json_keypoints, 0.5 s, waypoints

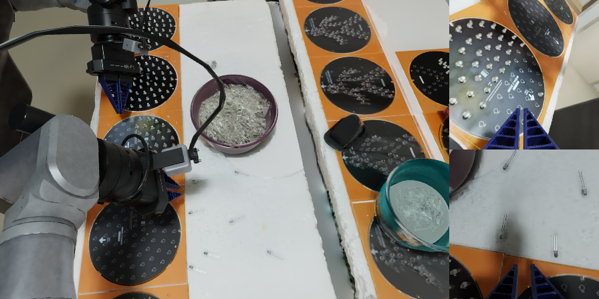R 301 -113 55, 50 15 -85, 20 -98 -6, 15. L 169 90 60, 9 -89 -44, -67 -38 64, 6. Camera 381 -323 643, 3 45 -89, 100 -7 0
{"right": {"points": [240.7, -131.6, 157.0, 297.2, -96.2, 55.8, 304.0, -130.0, 53.6]}, "left": {"points": [158.4, 197.7, 112.8, 160.2, 85.5, 68.3, 177.9, 95.5, 51.7]}}

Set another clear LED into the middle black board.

{"right": {"points": [284.9, -207.1, 92.1, 380.4, -157.9, 36.0, 390.7, -190.1, 35.6]}, "left": {"points": [158.6, 197.8, 112.8, 160.5, 85.6, 68.2, 178.0, 95.5, 51.7]}}
